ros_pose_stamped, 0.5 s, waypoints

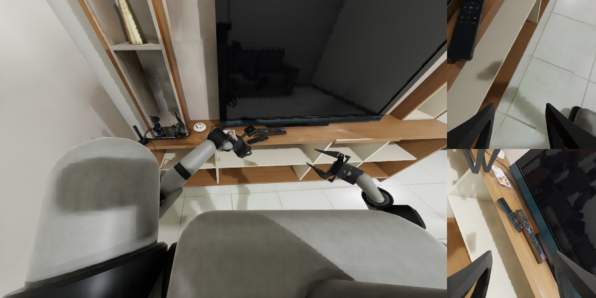R 381 -292 163, 79 58 -18, 48 -40 78, 58. L 508 -59 72, 31 -63 -71, -90 -44 0, 49. Base. Camera 64 61 543, 69 0 -72, 0 -100 -1
right_pose: {position: {x: 0.3805, y: -0.2918, z: 0.1634}, orientation: {x: 0.547, y: 0.540, z: 0.633, w: 0.091}}
right_gripper: {position: 0.0576}
left_pose: {position: {x: 0.5081, y: -0.0592, z: 0.0720}, orientation: {x: 0.785, y: -0.488, z: 0.322, w: 0.202}}
left_gripper: {position: 0.0486}
base: {forward: 0.0000, left: 0.0000, turn_left: 0.000}

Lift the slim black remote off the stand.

right_pose: {position: {x: 0.3805, y: -0.2919, z: 0.1634}, orientation: {x: 0.548, y: 0.540, z: 0.632, w: 0.093}}
right_gripper: {position: 0.0584}
left_pose: {position: {x: 0.5083, y: -0.0589, z: 0.0721}, orientation: {x: 0.787, y: -0.486, z: 0.324, w: 0.200}}
left_gripper: {position: 0.0496}
base: {forward: 0.0244, left: -0.0065, turn_left: 0.000}
